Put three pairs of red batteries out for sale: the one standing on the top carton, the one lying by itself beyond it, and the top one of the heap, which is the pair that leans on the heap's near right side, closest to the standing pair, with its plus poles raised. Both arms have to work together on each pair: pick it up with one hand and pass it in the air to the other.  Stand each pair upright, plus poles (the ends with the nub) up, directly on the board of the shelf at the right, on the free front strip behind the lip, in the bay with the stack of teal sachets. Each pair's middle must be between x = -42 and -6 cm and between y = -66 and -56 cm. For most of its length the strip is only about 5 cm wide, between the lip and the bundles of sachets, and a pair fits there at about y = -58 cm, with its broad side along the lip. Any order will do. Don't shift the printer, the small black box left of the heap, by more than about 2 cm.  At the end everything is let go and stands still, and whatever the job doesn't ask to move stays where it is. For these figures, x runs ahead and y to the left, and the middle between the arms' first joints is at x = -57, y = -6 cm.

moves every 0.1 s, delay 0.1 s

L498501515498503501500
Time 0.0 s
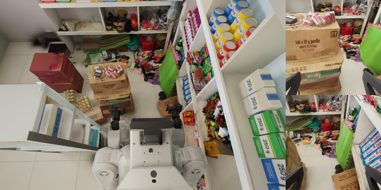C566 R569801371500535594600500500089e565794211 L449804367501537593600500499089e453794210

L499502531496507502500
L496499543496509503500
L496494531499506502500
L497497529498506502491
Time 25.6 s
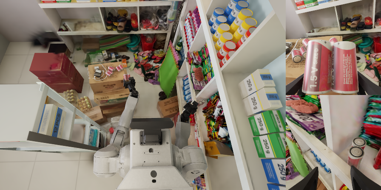C566 R616804372557535575578507438046e564799226 L467815438466520592593524529066e458798283

R474496508500489507508 L522494488507511507490
R477496507500491506505 L522494490506510506490
R473496509500493507506 L521496490505509505490
R470498512500492509506 L522496489506510506490
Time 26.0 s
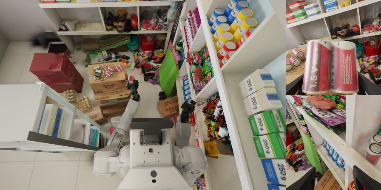C566 R608804374545540580584513447054e567798224 L475814434476511596593529520067e453799279

R469497513500492510500e500502507 L524494489506511506490
R466495515501492510507 L523495489506510505490
R467495515501491510506 L525494488506510506490
R469496514500492510500 L525494489506511506490
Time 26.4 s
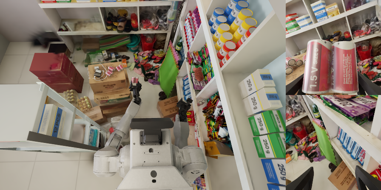C566 R594803380529545584587525457062e566799227 L485813430490503599593536508067e449800276

R468495514500492510506 L525495488506511506490
R464495516501492511506 L524495488507511506490
R465495515501492510500e503503513 L523495488506510506490
R467496515500492510507e507503513 L525495488506511505490
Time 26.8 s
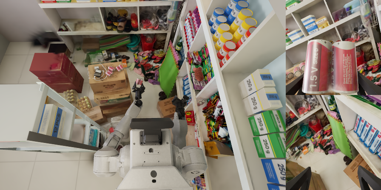C566 R580801385512548587586539467067e564800232 L495813425505496600590544497067e444800275

R468498515499491510507 L526493488506511505490
R472498514500492509500 L526493489506511506490
R468496515501492510506 L525492490507511506490
R464498515500492511506e507502515 L525490491507511505490e496499503
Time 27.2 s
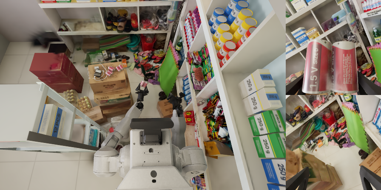C566 R568800390495549587584549477074e565801237 L506813420520491597585551487067e441799275

R466498515500492510500e511502516 L524492492506510505490e497499503
R469496515500491509507 L525494490506510505490
R475497514500493509506 L527495488506511506490
R471497513500493509500e508501517 L524495490506510505490
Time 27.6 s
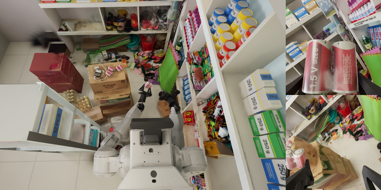C566 R555799396478547585578561486082e567802243 L517812415535486593578558479067e440799276

R479498509500495506500e514501511 L513495496504506503490
R485499507500496504506 L510494498504505502490
R493500508500497503506 L511494497504505503490
R486500507500496504505e510500510 L512495495503506503490
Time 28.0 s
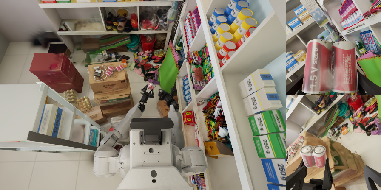C566 R547799399469545584574567491087e569802247 L522811414543484589574563476067e438798277

R486498506500497504500e514500509 L511495496503505502490
R492499505500498503500 L508494497503504501490
R498500505500499501500 L507494499503503501490
R494500503500498502500 L506495499502503501490
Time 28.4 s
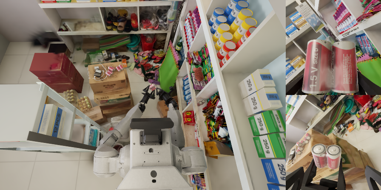C566 R542798400463544582570571494088e572802250 L526811412548483586571565473067e438798278

R493500503500498502500e513499505 L506496498502503501490
R492500503500498502500e515499506 L506496498502503501490
R496500503500498501500 L506496498502502501490
R502500502 L503496499
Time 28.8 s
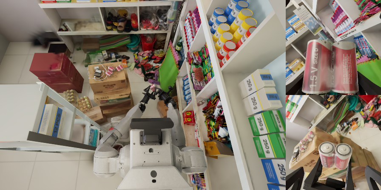C566 R538798401459542581569573496088e574802252 L528811411550483585569567472067e437797279

L501496500
L501496500
L501496500
L501496500
L501496500
L501496500
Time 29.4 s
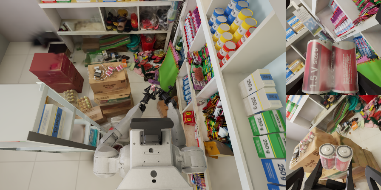C566 R538798401459542581568573496088e575802252 L528810411551483585569567472067e437797279

L501497501
L500499500
hold
hold
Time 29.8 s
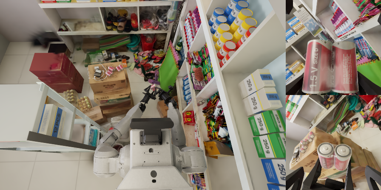C566 R538798401459542581568573496088e576802253 L528810411551482584569567473067e437797280

hold
R495506509501495501500
R492510516502491501500
R495510518502491500500
R497504516502494500500e523496520
R496503513501497500500e519496516
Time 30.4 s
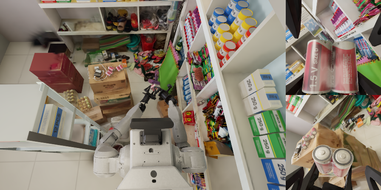C566 R535802407450540577567574505088e580801258 L528810411551482584569567473067e437797280

R496504511501498499500
R498502508
R497501507
R495501506e505498507
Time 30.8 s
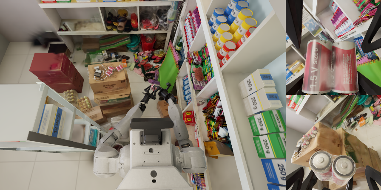C566 R534803410448540576567574507088e584800263 L528810411551482584569567473067e437797280

R496501507e506498508
R497501507
R500500507
R499500504501500500465
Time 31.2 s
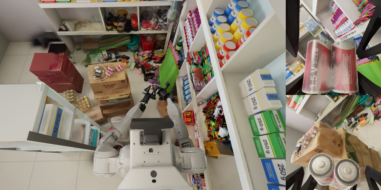C566 R532804412448540576567574507088e585800265 L528810411551482584569567473067e437797280

R499499502501500500465
R499499500500500500477
R499499500500500500488
R499499501500500500488
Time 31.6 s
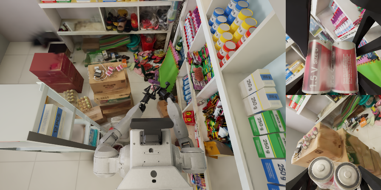C566 R532804412448539576566574507066e585800265 L528810411551482584569567473067e437797279

R500499501500500500488
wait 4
L500500500500500500523
L501500500500500500523
L501500501500500500518
R498497500 L500503501
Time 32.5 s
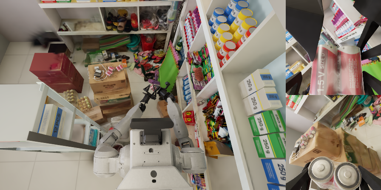C566 R532806412449541576567574506066e585800265 L528809411551481584570567473088e437797279

R498497500 L499503501
R499498500
R500498500
hold
